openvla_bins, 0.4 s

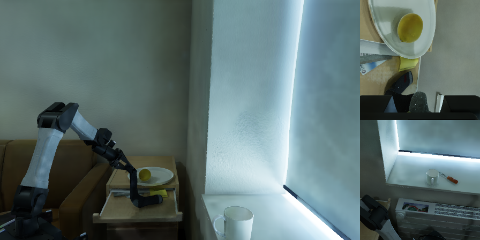R -243 234 1195, 72 55 43, 59 -81 5, 18. Camera 568, 1 -99 -14

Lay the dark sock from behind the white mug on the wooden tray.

107 161 131 134 133 137 0
